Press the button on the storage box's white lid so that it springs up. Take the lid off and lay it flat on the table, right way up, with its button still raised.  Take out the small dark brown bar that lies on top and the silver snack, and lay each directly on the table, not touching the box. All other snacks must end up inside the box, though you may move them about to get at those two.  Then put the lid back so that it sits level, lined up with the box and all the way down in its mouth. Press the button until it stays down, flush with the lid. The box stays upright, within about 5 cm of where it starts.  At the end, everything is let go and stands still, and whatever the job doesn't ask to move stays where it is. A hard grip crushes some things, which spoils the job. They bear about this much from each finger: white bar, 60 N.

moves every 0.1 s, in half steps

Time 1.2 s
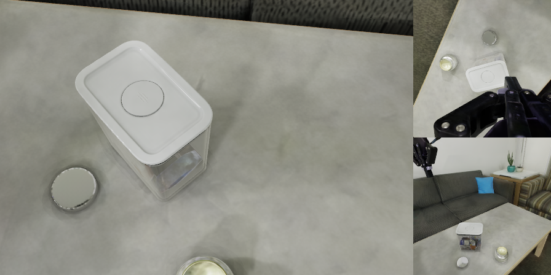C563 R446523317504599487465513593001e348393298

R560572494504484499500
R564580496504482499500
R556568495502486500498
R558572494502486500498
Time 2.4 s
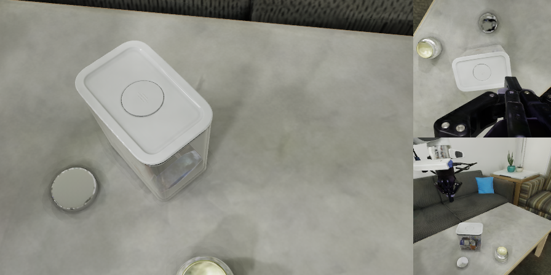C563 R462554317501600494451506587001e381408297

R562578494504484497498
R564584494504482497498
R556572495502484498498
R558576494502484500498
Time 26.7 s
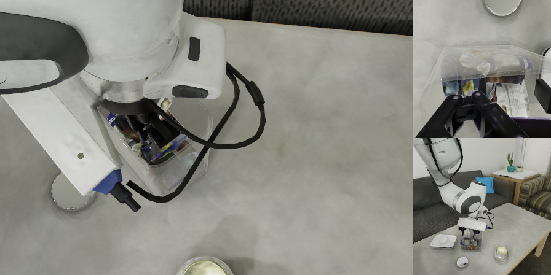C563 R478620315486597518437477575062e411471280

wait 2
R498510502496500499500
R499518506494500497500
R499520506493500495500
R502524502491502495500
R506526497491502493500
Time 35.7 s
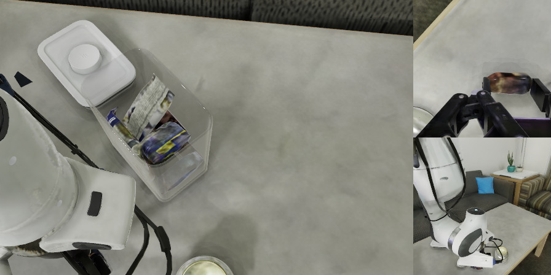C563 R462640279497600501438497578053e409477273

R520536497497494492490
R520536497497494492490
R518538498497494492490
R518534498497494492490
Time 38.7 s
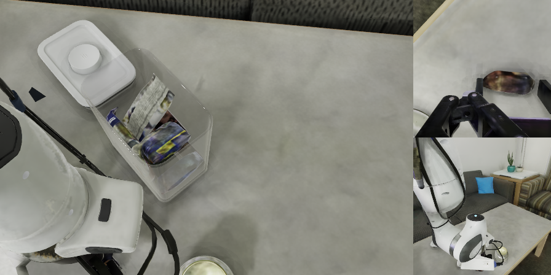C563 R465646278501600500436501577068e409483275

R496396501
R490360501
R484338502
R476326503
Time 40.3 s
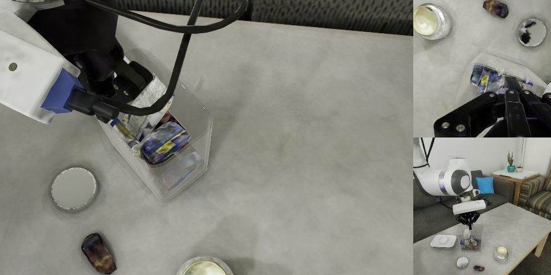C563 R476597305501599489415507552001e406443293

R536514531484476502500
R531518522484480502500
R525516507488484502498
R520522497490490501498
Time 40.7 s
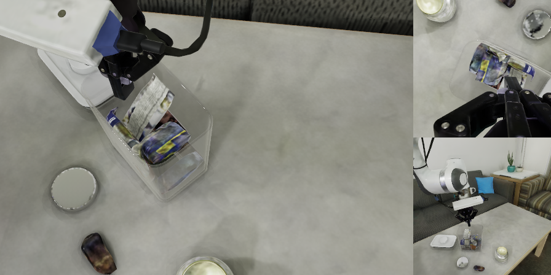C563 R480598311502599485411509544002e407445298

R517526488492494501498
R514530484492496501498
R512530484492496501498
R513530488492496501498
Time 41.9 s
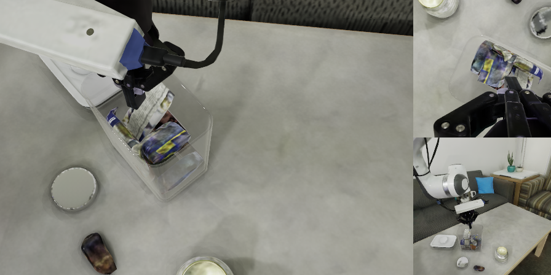C563 R482604311503599483410510542002e409451299

R504506487494498503498
R503504492
R502504498
hold
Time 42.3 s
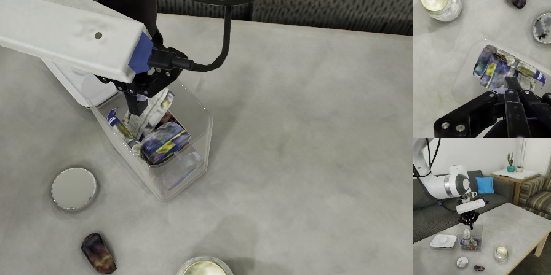C563 R482604310502598481409510541002e409453299

hold
hold
R498498502
R498498502
R498498502
R498498502
R498498502
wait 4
R500526502
R501556504
R503584508
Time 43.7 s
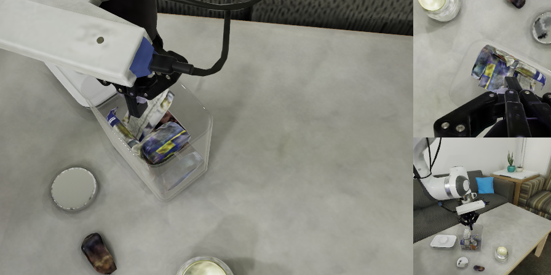C563 R482607310501598481409509541002e410455299

R505602509
R510592511
R513582510
R519570508
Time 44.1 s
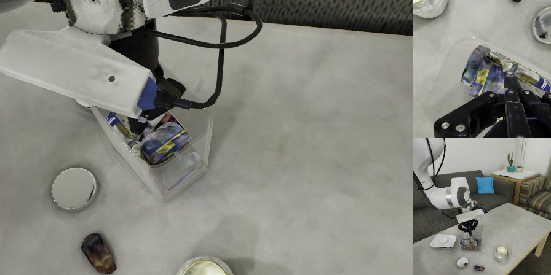C563 R480619311499598481409507542002e411465300

R521550505501500494498
R524536497499500494498
R525526491499500494498
R526518484
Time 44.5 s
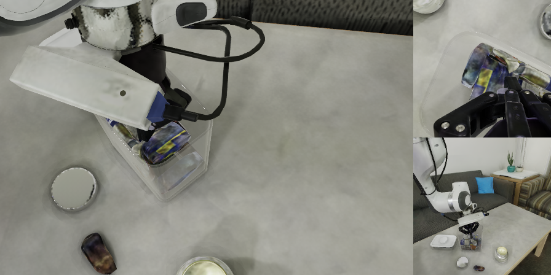C563 R482624311500598481410508542002e411471300

R527512478
R519510479
R517510480
R515510480
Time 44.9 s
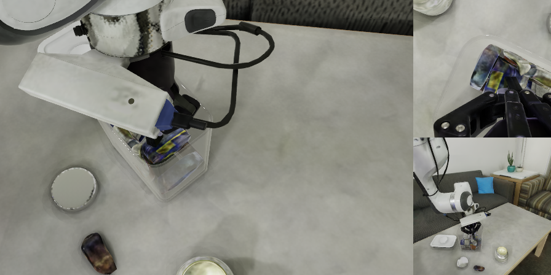C563 R485624309501598481410510543002e411472299

R516510482
R517508488
R519508493
R518510500
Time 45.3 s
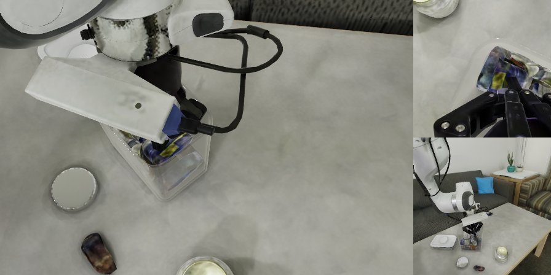C563 R487624308502598480411510544002e411473299

R514510500
R508512503
R504512503
R503510504
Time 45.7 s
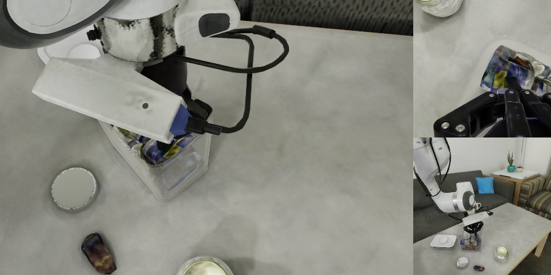C563 R488624308502598480411511543002e411474299

R501510504
R501508504
R500508502
R500506502
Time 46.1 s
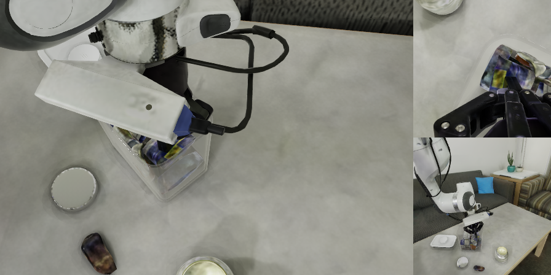C563 R488625308502598480410510542002e411475299

R500504502
hold
hold
hold
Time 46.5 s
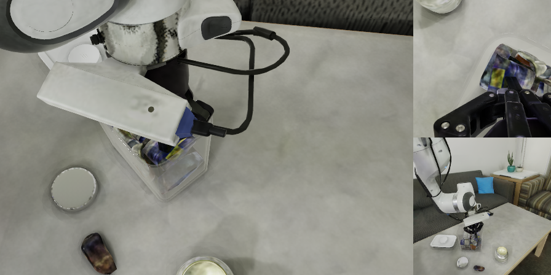C563 R489625308502598481410510542002e411475299

hold
R496478501
R492456503
R486448498502508498498
R475440493502516498498
R464448487499530496540
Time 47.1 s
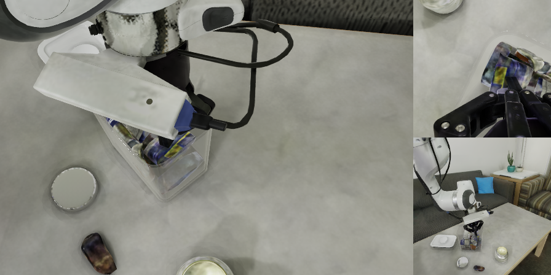C563 R489622308502598482411510544003e411473299

R459460483497538494540
R461470481495538493540
R465480482491540491532
R470486486489544489522
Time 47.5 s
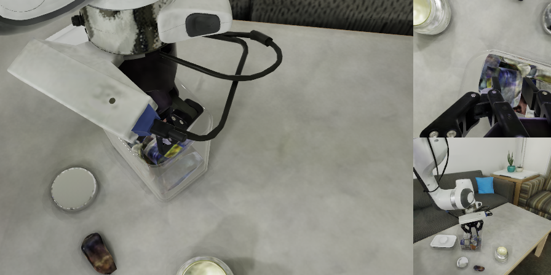C563 R485620307499598480421512560038e411469300

R477486491491538491512
R481484492491534491500
R485484490491534491500
R486484486491526493500
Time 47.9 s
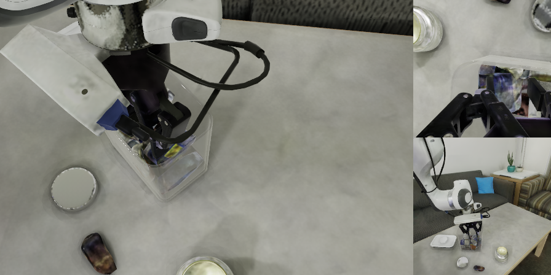C563 R483621307498597477431516571046e411469304

R488484487493518495500
R490482487494510497500
R490482487496508497500
R490482487496506497500
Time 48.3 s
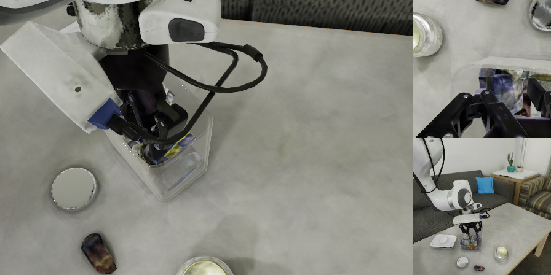C563 R482621307498597476434517573046e411468305

R490482489496506497500
R493482493496504497500
R496484497
R498490500
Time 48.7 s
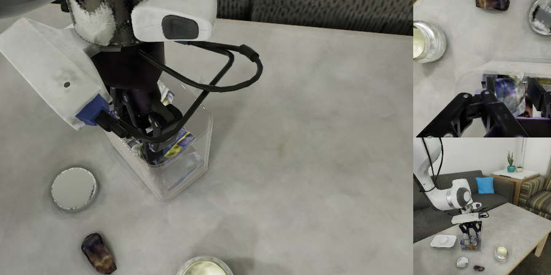C563 R482619305498597474436519575046e410467306

R498496500
hold
R500504498
R502504500
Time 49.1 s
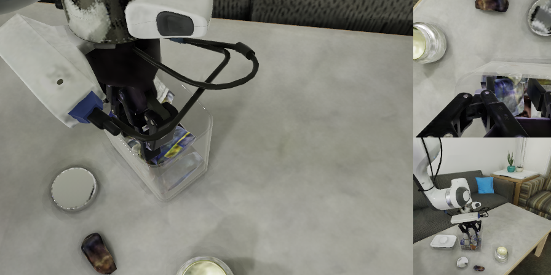C563 R481619305499597474436519575046e410465307

R504504499
R504504501
R504504501
R504502501
R504504501
R504504501
R504504501
R504504501
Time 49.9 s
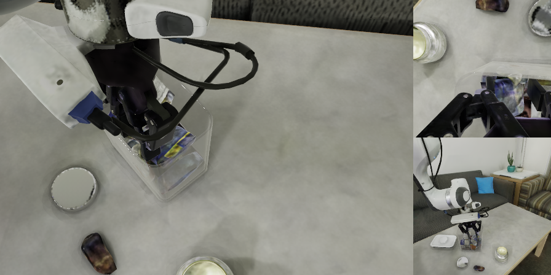C563 R481619305499597474436519574046e410465307

R504504501
R504504501
R502504502
R502504500
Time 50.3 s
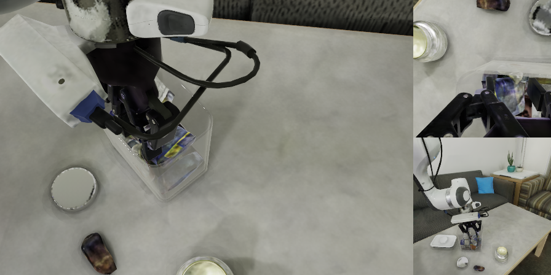C563 R481618305499597474436520574046e410465307

R500504500
hold
hold
hold
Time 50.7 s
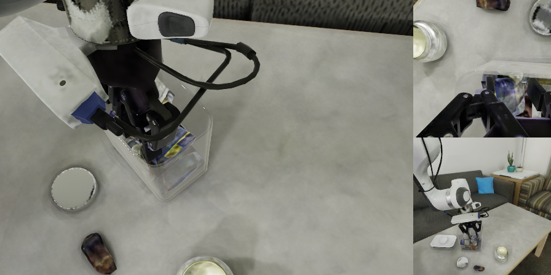C563 R482619305499597474436520574046e410466307

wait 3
R502510498
R506518497
R508524497
R506520497
R502520498
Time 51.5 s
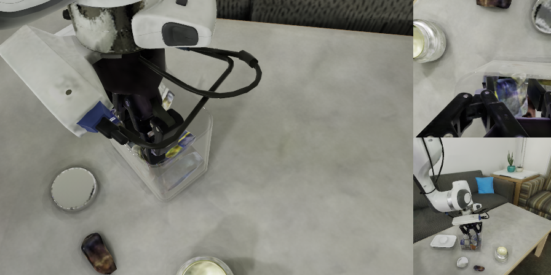C563 R482621305499597474436520575046e411468306

R498518498
R498514498
R496514499
R494514499
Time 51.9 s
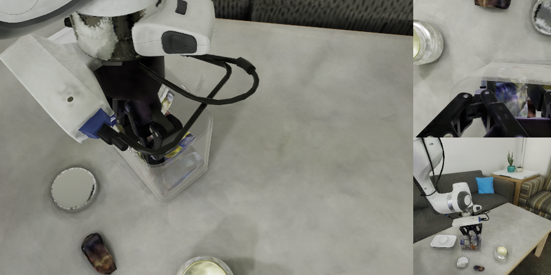C563 R481624305499597474436519575046e411470306

R494512499
R496510499
R500506498
R500504500
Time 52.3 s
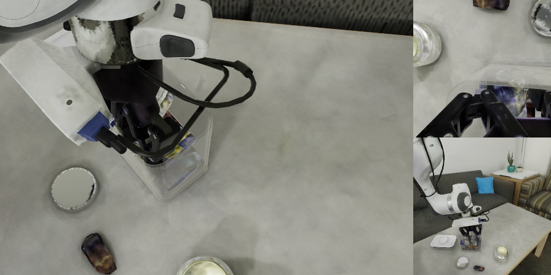C563 R481625305499597474436519575046e411471306

hold
hold
hold
hold
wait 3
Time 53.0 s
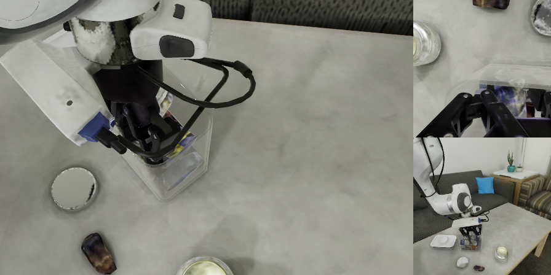C563 R481625305499597474436519574046e411471306

hold
hold
R500500498500500500460
R500500498500500500460
R500500498500500500460
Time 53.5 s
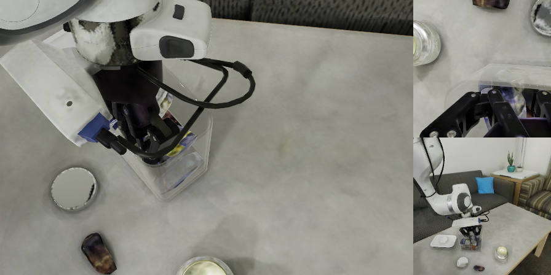C563 R481625305499597474436519574031e411471306

R500500498500500500467
R500500498500500500470
R500500498500500500470
R500500498500500500470
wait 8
R498484500
R496470503
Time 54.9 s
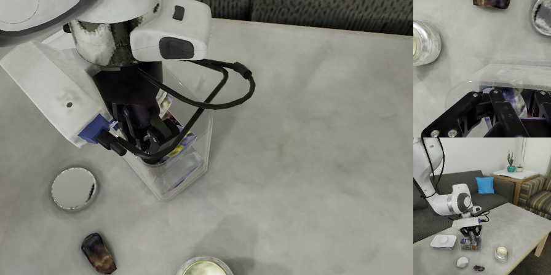C563 R481625305499597474436519574030e411471306

R499446508
R502420514
R501390524506500501490
R496370533514500502490
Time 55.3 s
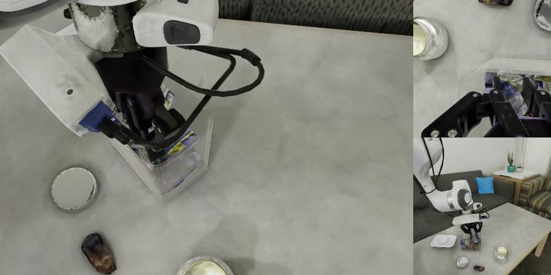C563 R483621305501597475436520575030e411468306

R485352542529500504490
R476342548541498505490
R444358548543498504490
R416376549539496503490
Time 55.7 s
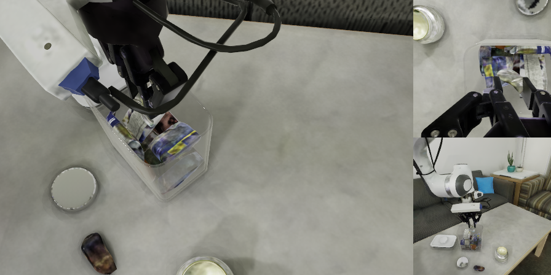C563 R484602311502600491438508578030e409451298

R389414549527496505490
R376442553515494504490
R374460553508494503490
R405466541504496503490
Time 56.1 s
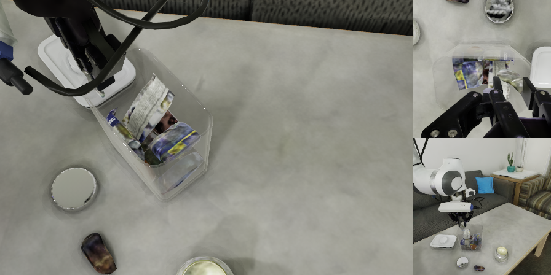C563 R469597317500600499436501577030e405441294

R410468536
R415466529
R407466530
R426466522
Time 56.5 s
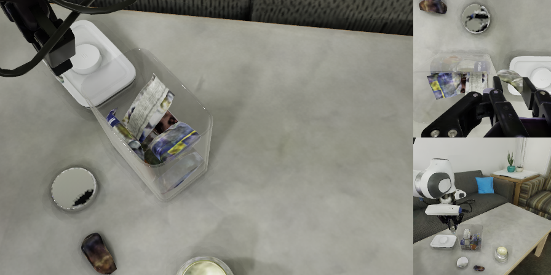C563 R459597322499600501436499577030e404437297

R425468524
R421468525
R411472528
R430472521
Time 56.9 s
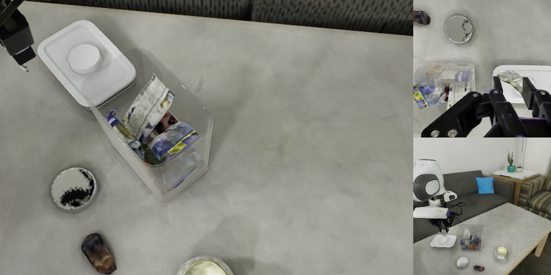C563 R447597326499600501436499577030e401434302

R438494518
R448516515
R449534515
R461560513
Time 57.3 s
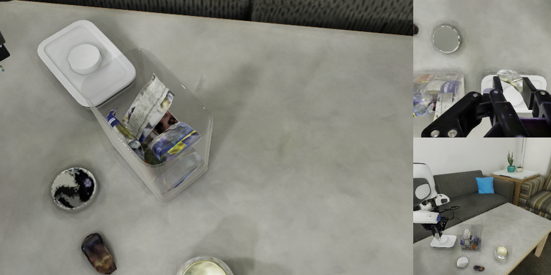C563 R438600328499600500436500577030e401435308

R477580511
R491592509
R507570507
R513574508
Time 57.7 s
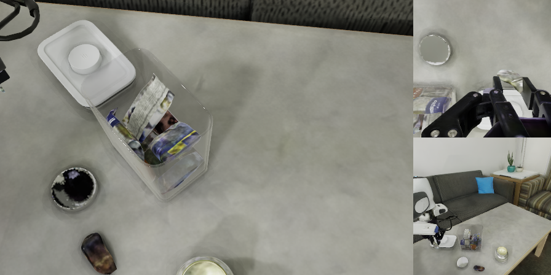C563 R434612328498600500436499577029e404445312

R517578510
R518586512
R516570512
R514568514
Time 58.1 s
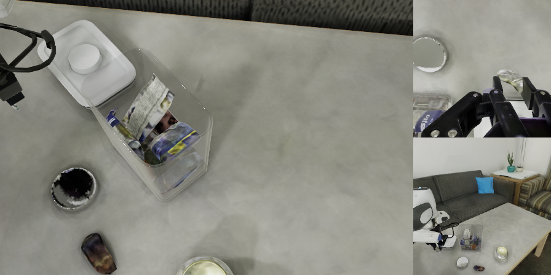C563 R435623328498600500436499577029e407455314

R514560514
R516552512
R516546512
R514532512
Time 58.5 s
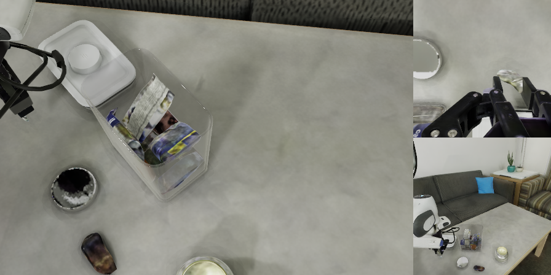C563 R435631328498600500436499576029e408463314

R514526512
R514522512
R512520513
R512514513
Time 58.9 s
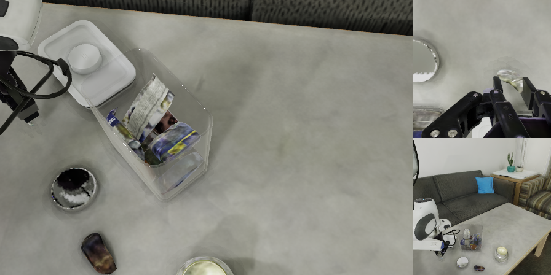C563 R435635328499600500435499576029e409467315

R511514511
R511514511
R510516511
R510512511
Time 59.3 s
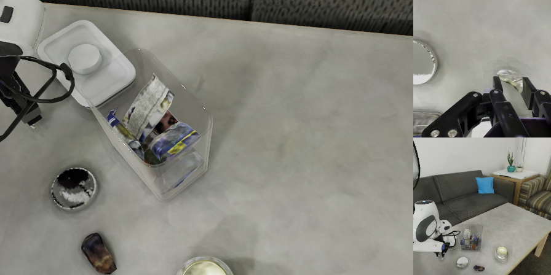C563 R435637328499600500435499576029e409469315

R510508511
R510502511
R510500511
R510500511
R510500511
R510500511
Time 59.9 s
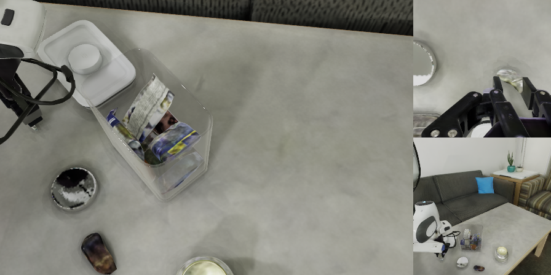C563 R435638328499600500435499576029e409470315

R510500511
R510500511
R507500507
hold
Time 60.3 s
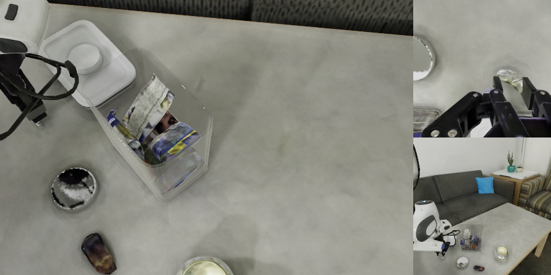C563 R437638330500600500436500577029e408470316

hold
R497500496
R497500496
R497500496500500500540
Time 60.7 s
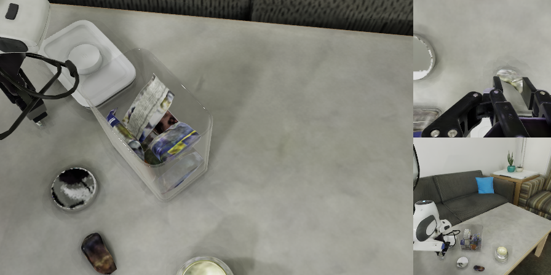C563 R437638330500600500436500577029e408470316

R497500496500500500540
R498500498500500500540
R498498500500500500532
R500496502502500500523
